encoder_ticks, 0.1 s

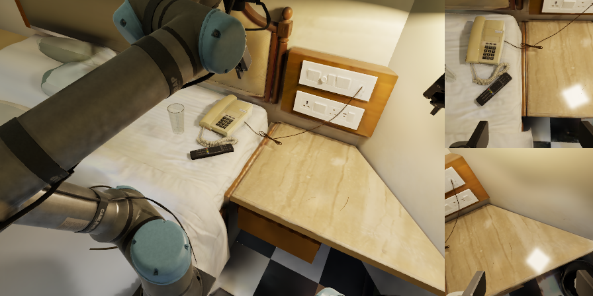R joints 76 -136 113 -104 -85 13, 329 -173 734, 60 -8 -79, -38 -91 -20, 87. L joints 72 -125 111 -102 -81 -16, 383 309 690, 48 1 -88, 0 -100 -1, 88. Camera -211 -3 1047, 65 35 -68, 48 -88 0
2908,506,3336,867,1086,2196,87,2863,627,3311,890,1130,1861,88

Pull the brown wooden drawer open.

2947,578,3371,865,1075,2342,87,2863,627,3311,890,1130,1861,88
